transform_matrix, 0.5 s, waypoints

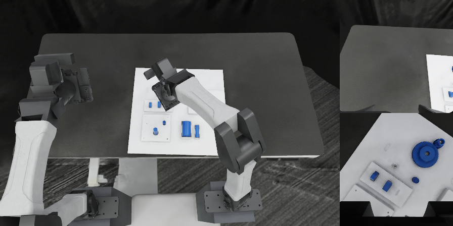R 346 -49 74, 31 17 -93, 51 -86 1, 26. L 339 249 225, 74 0 -67, 1 -100 1, 74. Camera -39 -22 909, 39 -2 -92, -5 -100 1
right matrix: 0.804 0.505 0.314 0.346 0.476 -0.863 0.170 -0.049 0.357 0.013 -0.934 0.074; gripper: 0.026
left matrix: 0.672 0.009 0.741 0.339 0.013 -1.000 0.000 0.249 0.741 0.009 -0.672 0.225; gripper: 0.074

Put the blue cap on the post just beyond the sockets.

right matrix: 0.812 0.420 0.404 0.397 0.381 -0.907 0.178 -0.054 0.442 0.009 -0.897 0.062; gripper: 0.027
left matrix: 0.672 0.010 0.740 0.339 0.013 -1.000 0.001 0.249 0.740 0.009 -0.673 0.224
